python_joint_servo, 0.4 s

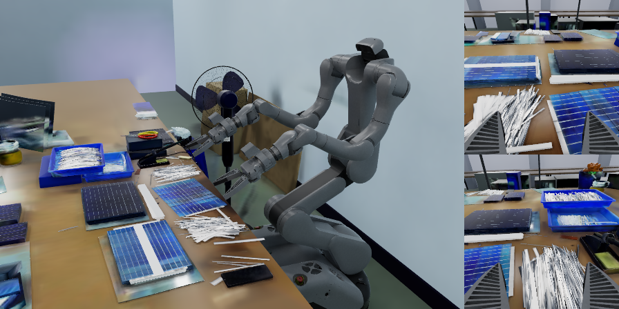R joints -69 1 0 -103 1 -55 -1, 505 -223 116, 89 0 -46, -1 -100 -2, 119. L joints 68 -1 1 -101 1 55 0, 505 221 103, 88 0 -48, 0 -100 0, 119. Base. Camera 990 1712 820, -32 -88 -34, -94 34 0
right.servo_j([-1.198, 0.016, 0.002, -1.791, 0.015, -0.967, -0.017])
right.gripper.move(0.119)
left.servo_j([1.191, -0.017, 0.010, -1.759, 0.014, 0.966, 0.006])
left.gripper.move(0.119)
base.move(0.000, 0.000, 0.000)

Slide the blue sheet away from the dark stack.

base.move(0.014, 0.005, 0.001)
